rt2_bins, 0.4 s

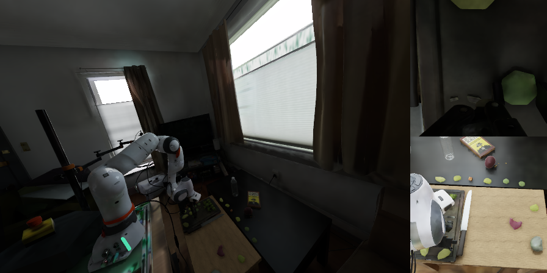R 364 195 55, 0 0 -100, 0 100 0, 29. Camera 255 -620 885, 37 90 -22, 89 -41 -18

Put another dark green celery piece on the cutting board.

0 128 128 128 128 128 128 242
